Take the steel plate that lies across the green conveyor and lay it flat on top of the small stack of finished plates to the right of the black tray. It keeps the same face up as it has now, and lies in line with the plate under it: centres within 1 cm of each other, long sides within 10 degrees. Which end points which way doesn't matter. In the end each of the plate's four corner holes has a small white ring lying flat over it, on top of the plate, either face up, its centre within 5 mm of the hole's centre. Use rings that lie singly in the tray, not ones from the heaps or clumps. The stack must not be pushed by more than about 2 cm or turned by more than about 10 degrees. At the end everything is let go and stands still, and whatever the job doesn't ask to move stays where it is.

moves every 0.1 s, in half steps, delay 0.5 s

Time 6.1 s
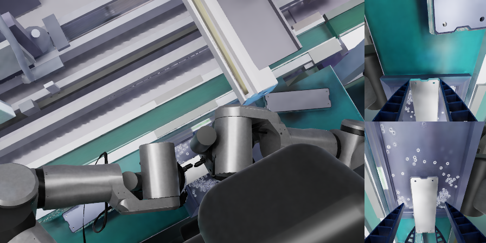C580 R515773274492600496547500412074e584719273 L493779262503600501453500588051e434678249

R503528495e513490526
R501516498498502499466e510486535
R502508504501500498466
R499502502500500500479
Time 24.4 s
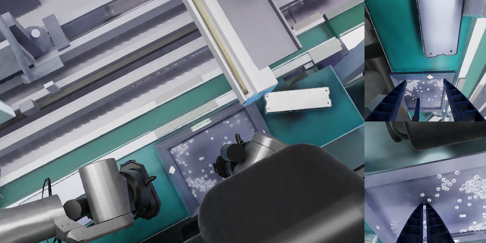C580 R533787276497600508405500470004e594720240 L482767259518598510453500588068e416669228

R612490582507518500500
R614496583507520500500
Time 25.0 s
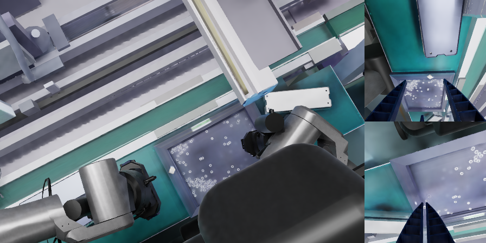C580 R553777292497599511402499481004e606715243 L482767259518598510453500588068e416669228

R603502570504516498500
R588502560504514498500
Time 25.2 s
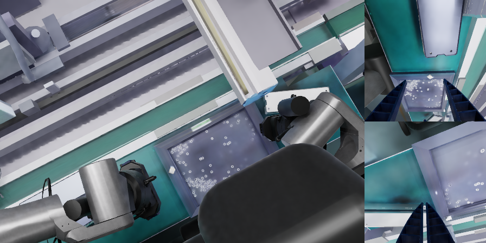C580 R566777303497599513401499489004e612712244 L482767259518598510453500588068e416669228

R547500531503508499500
R518498513
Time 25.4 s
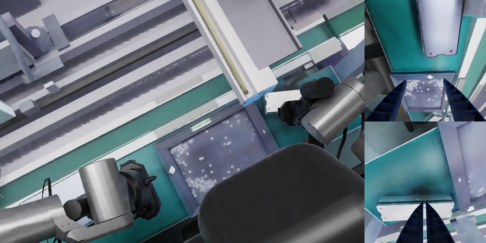C580 R577777311498599515400499496004e616709246 L482767259518598510453500588068e416669228

hold
hold
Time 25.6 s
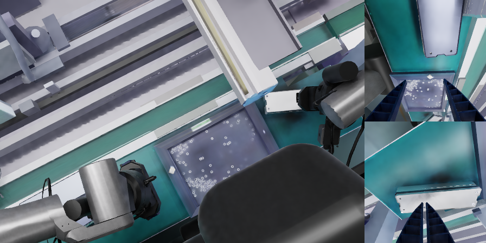C580 R585777316500599516400500500004e618708247 L482767259518598510453500588068e416669228

hold
hold
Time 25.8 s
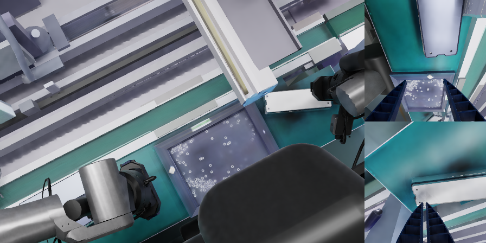C580 R591777320501599517400500504004e620707248 L482767259518598510453500588068e416669228

R502510497
R500520491
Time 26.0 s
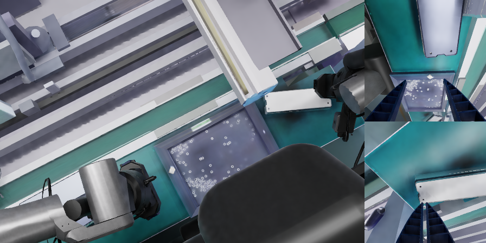C580 R591777320500599517400500504004e620707248 L482767259518598510453500588068e416669228

R501522489
R500516493
R500508496498500499510
R499504497498498499510
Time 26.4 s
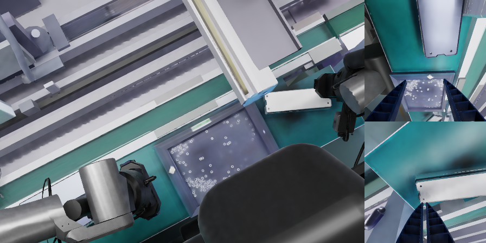C580 R591777321500598518400500503004e620707248 L482767259518598510453500588068e416669228

R497490498500498500507
R493478496
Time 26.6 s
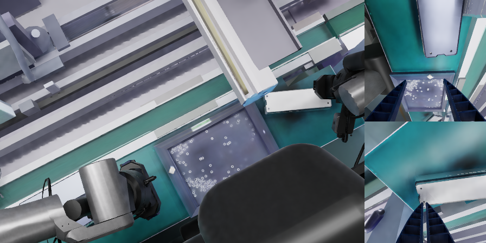C580 R591780320500598518400500503004e620707247 L482767259518598510453500588068e416669228

R451478465502482501500
R412484436501468498500
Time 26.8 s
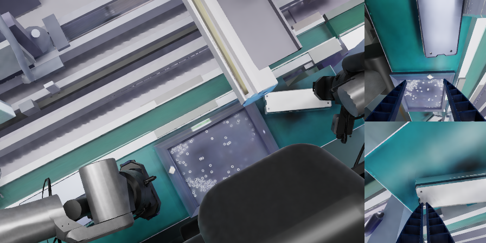C580 R591781319501598517400500503008e619707247 L482767259518598510453500588068e416669228

R387494408499460502500
R386498401501460503500
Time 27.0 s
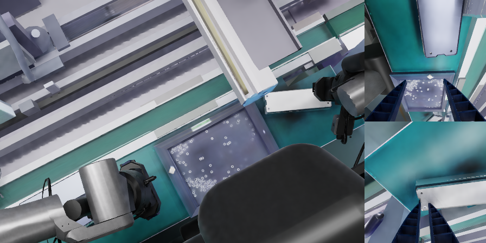C580 R591779319500599517400500503014e620707247 L482767259518598510453500588068e416669228

R383502399499460502500e467516458
R376500402498458503500e455524470
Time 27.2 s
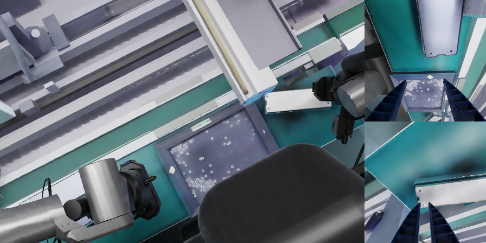C580 R588777318500598518400501498014e619707246 L482767259518598510453500588068e416669228

R369502427498460503500
R367506451498462503500
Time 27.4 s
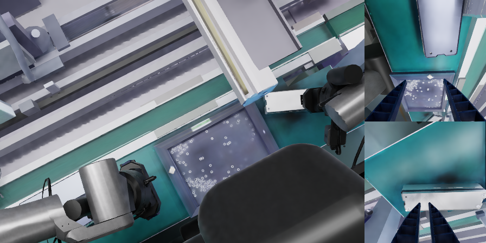C580 R577777309498598518401501484014e619707242 L482767259518598510453500588068e416669228

R372522482501468503500
R385536499501472503500
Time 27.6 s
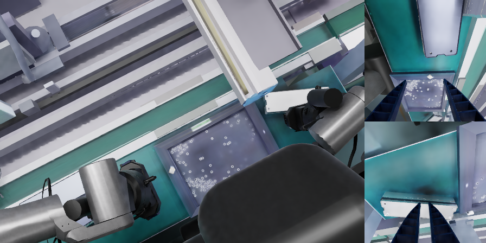C580 R567777299496598518404502470014e616709239 L482767259518598510453500588068e416669228

R413538508500480500500
R437532510500486500500
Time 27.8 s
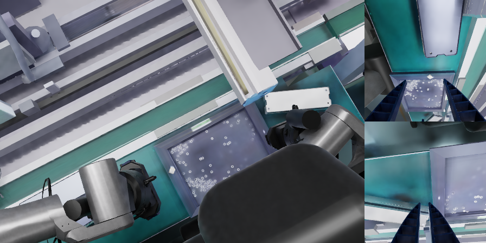C580 R554777291493598517410501457014e610712238 L482767259518598510453500588068e416669228

R467516506502492501500e486506529
R487504502e501500519
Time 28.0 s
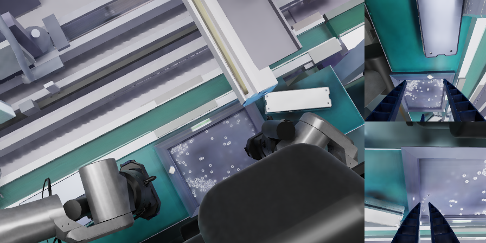C580 R542779289491598516415500447014e604716242 L482767259518598510453500588068e416669228

hold
hold
